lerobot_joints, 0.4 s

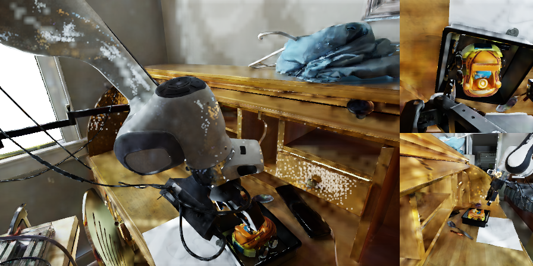R joints -37 11 31 -141 16 170 -41, 556 -57 137, 34 11 -93, -32 95 0, 83. Camera 370 -385 508, 29 88 -38, 94 -34 -6
{"j1.pos": -37.4, "j2.pos": 11.2, "j3.pos": 30.7, "j4.pos": -141.3, "j5.pos": 16.2, "j6.pos": 169.8, "j7.pos": -41.4, "grip.pos": 100}

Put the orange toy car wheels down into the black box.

{"done": true}
